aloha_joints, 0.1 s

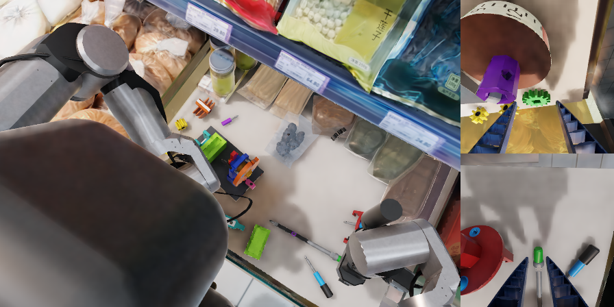R joints -28 -69 44 -109 -60 76 42, 288 -307 33, 0 -3 -100, -100 -5 0, 25. L joints -78 27 -106 -111 60 92 84, 235 173 29, 15 47 -87, -96 29 -1, 56. Camera 112 -112 886, 28 18 -94, 54 -84 0
[-1.368, 0.468, -1.845, -1.938, 1.053, 1.612, 1.472, 0.55, -0.487, -1.212, 0.768, -1.904, -1.045, 1.326, 0.724, 0.25]

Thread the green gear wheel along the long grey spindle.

[-1.349, 0.471, -1.867, -1.911, 1.029, 1.586, 1.484, 0.56, -0.469, -1.196, 0.781, -1.878, -1.020, 1.286, 0.706, 0.24]
